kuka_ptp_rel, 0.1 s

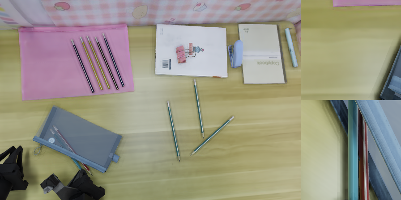R joints -2 -8 52 -96 20 -13 72, 310 114 23, 57 18 -80, 56 -80 21, 6. L joints -8 -12 4 114 13 0 -57, 386 268 69, 76 -1 -65, -2 -100 0, 14. Camera 403 -47 624, 17 -7 -98, -6 -100 6

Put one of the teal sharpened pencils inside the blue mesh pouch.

R: PTP_REL {A1 -0.08, A2 -0.06, A3 -0.01, A4 0.07, A5 0.04, A6 0.06, A7 0.25}
R: GRIP(1.9)
L: GRIP(14.3)
